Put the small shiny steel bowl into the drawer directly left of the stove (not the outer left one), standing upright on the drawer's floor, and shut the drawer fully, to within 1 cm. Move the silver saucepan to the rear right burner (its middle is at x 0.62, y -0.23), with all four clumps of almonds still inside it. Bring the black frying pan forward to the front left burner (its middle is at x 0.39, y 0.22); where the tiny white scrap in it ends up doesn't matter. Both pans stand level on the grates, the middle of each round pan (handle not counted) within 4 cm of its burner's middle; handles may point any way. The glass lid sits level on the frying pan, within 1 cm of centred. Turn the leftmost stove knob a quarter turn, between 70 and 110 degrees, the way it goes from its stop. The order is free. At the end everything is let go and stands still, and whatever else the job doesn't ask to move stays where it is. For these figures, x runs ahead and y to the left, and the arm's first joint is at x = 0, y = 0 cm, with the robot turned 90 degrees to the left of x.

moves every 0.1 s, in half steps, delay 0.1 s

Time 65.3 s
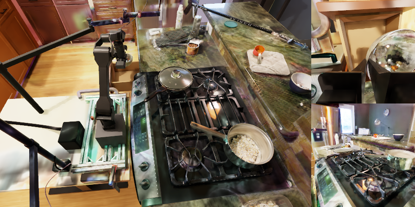C553 R447706487498598518501482598002

R501606518
R503600508
R501596503
R500580500
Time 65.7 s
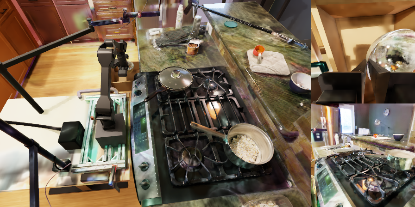C553 R447727490498598518501482598002

R500568500
R501546498
R501534498
R501518498
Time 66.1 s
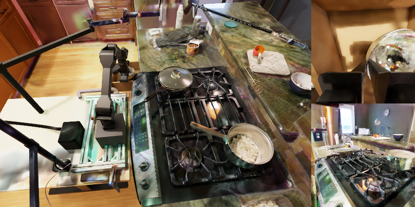C553 R447739489498598517501483598002

R500512500
R501506498500500500526
R501502498500498500526
R501500498500500500521
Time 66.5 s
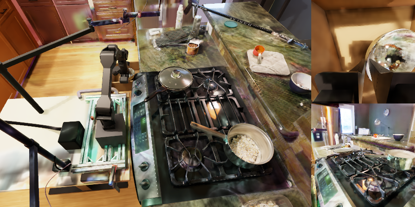C553 R447741489498598518501482598017

hold
hold
hold
hold
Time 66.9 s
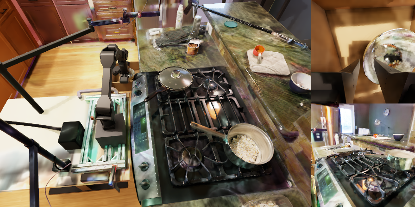C553 R447741489498598518500482598027

hold
R500490500
R501482498
R499460497
R497442497
R488416504
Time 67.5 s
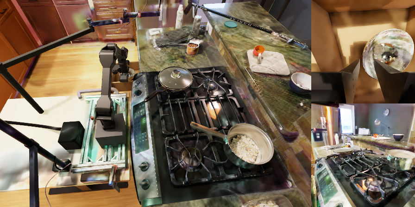C553 R447735489498598518501482598027

R481402509
R457410519505498493486
R436426523508500486486
R403458525514500478489
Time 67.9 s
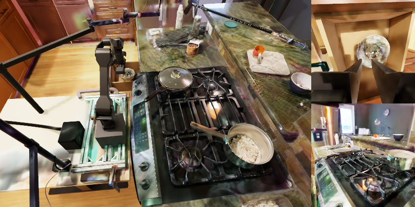C553 R441718492501598519500481598013

R385476526520500474500
R372496520525500476491
R373502514528502479500
R390520510531500487500
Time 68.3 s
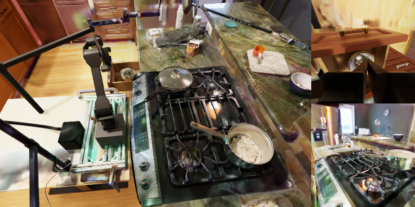C553 R418714496517593534494467594000

R409536510530500495500
R442562510527498503500
R461580510524498506500
R484592506517498507500
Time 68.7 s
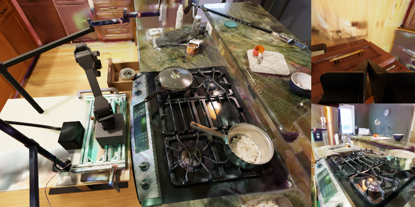C553 R402723499519583552493449586000

R496592505511498505500
R514578504508500501500
R528564505
R543538505502502496500
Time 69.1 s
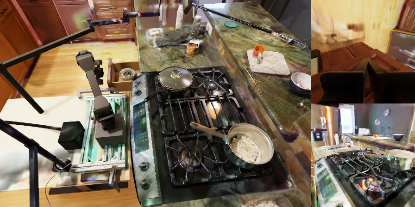C553 R402740499517580558494442581000

R553520507500502494500
R567508506497504492500
R577502508497506492500
R591502510496508490500
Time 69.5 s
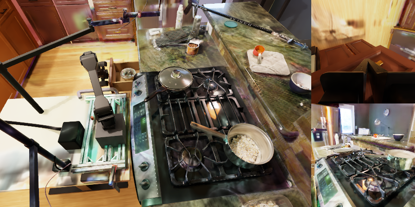C553 R412743501520579558493442581000

R598502509496506490500
R600500509494506489500
R600502509494506489500
R601500512494508489500
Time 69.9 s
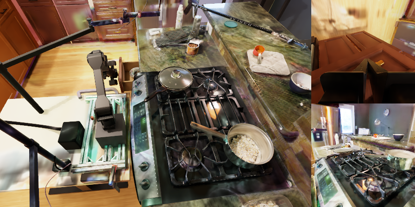C553 R430744503527580554493446584000

R603500508494508489500
R602498510494506489500
R602500510492506488500
R596498510493506491500
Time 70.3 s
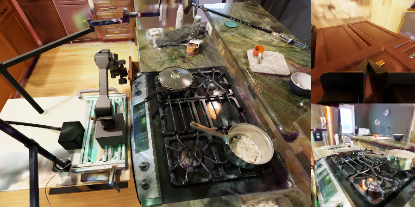C553 R450744505535580549492450586000

R592498508493506491500
R577498508495504491500
R562500507494502493500
R544498503495502496500
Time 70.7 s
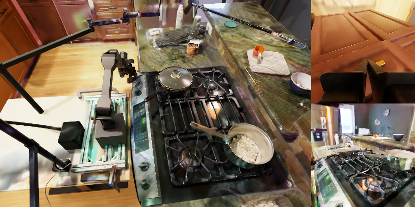C553 R466744506541580545492454589000

R533500503
R521500502
R513500499499500497500
R507500499
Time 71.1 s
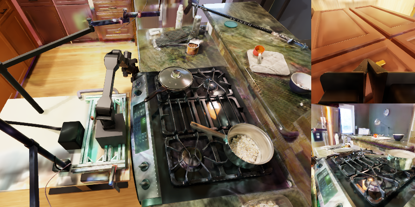C553 R471744507542580543492456589000

R504500500
R504502500
R504500500
R504500500
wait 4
R496498500
R487498499
R470494498503500503529
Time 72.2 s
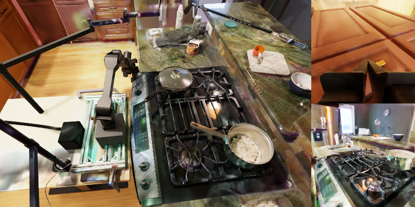C553 R472744507543580543492456590000

R453492498507498505529
R435482495508496508540
R427472493510496508540
R431466493510496506532
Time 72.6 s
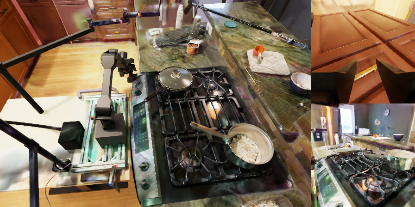C553 R463741506540579546493452588048

R438466493510496506511
R455474494507498505500
R471482497505498504500
R486492496
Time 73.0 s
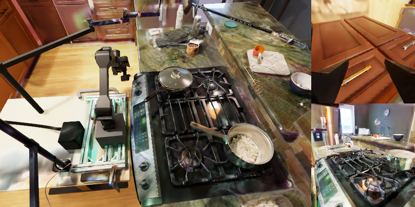C553 R453735505537577552493447584071

R492496499
R494500498
R495498502
hold
R496500500
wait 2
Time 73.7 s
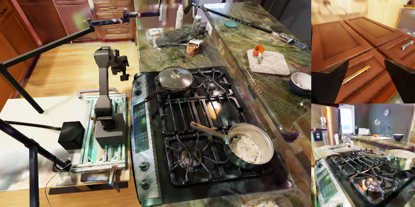C553 R452734504536577552493446584071

hold
hold
hold
hold
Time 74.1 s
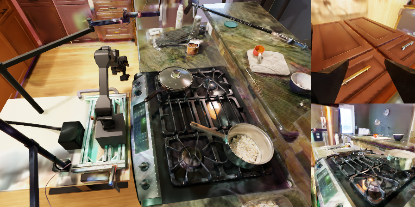C553 R452734504536577552493446584071

hold
hold
hold
hold
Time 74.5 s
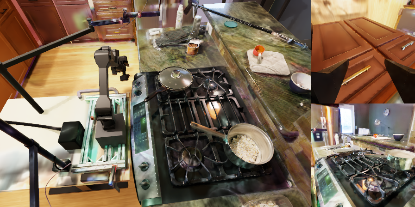C553 R452734504536577552493446584071

hold
hold
hold
hold
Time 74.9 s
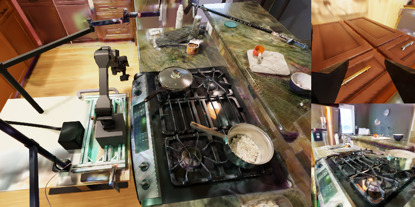C553 R452734504536577552493446584071

done
